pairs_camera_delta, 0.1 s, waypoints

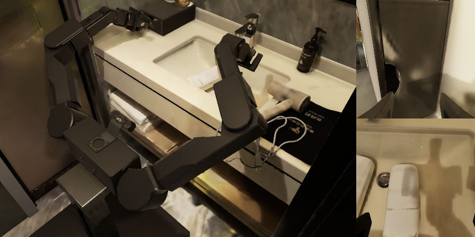R 250 -217 1100, 41 15 90, 78 45 -44, 99. L -170 -487 1455, 59 -14 80, -32 87 38, 46. Base. Camera 760, 0 -70 -71

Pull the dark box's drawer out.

R: position x=+0 y=+1 z=+1 rotation rx=-0.3 ry=-0.4 rz=+0.5 grip=+1 | L: position x=+6 y=-2 z=+3 rotation rx=-0.2 ry=+0.1 rz=-0.8 grip=+1 | base forward=-1 left=+0 turn_left=+0.0
